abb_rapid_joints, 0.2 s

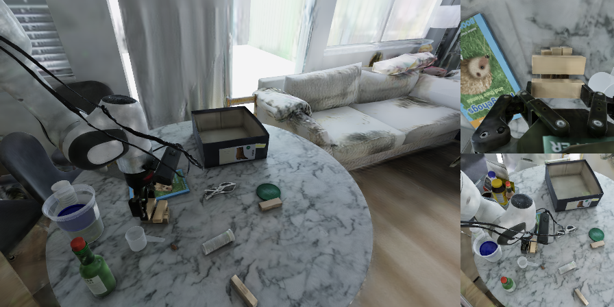R joints -10 14 4 -145 0 160 -132, 451 -49 41, -1 1 -100, -83 -56 1, 74. Camera 200 -513 570, 68 46 -57, 56 -83 1
MoveAbsJ [-10.0,14.0,3.5,-145.0,0.3,159.6,-131.8], vmax, fine, tool0;
g_MoveTo 73.8;

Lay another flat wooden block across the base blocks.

MoveAbsJ [-10.2,15.1,3.6,-145.6,0.2,161.9,-132.6], vmax, fine, tool0;
g_MoveTo 33.3;
